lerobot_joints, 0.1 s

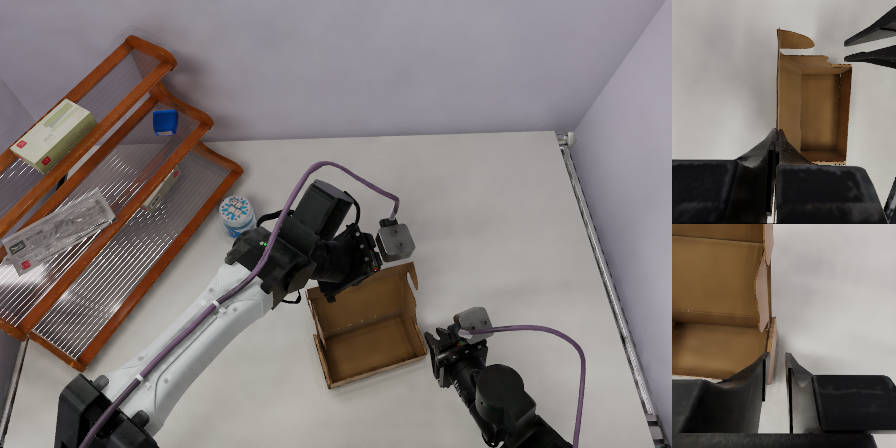R joints 33 55 11 25 13 3, 271 -172 97, 89 32 -32, 34 -94 1, 19. L joints -39 112 103 -44 23 29, 344 -43 177, 17 -66 -73, -97 -25 0, 2. Camera 58 13 918, 46 -3 -89, -4 -100 1
{"right_j1.pos": 32.9, "right_j2.pos": 55.0, "right_j3.pos": 10.7, "right_j4.pos": 24.7, "right_j5.pos": 12.8, "right_j6.pos": 3.5, "right_grip.pos": 22, "left_j1.pos": -39.0, "left_j2.pos": 112.2, "left_j3.pos": 102.7, "left_j4.pos": -44.2, "left_j5.pos": 23.5, "left_j6.pos": 29.0, "left_grip.pos": 2}

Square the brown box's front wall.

{"right_j1.pos": 32.9, "right_j2.pos": 55.0, "right_j3.pos": 10.7, "right_j4.pos": 24.7, "right_j5.pos": 12.8, "right_j6.pos": 3.5, "right_grip.pos": 23, "left_j1.pos": -39.0, "left_j2.pos": 111.5, "left_j3.pos": 102.3, "left_j4.pos": -43.2, "left_j5.pos": 23.3, "left_j6.pos": 28.5, "left_grip.pos": 0}
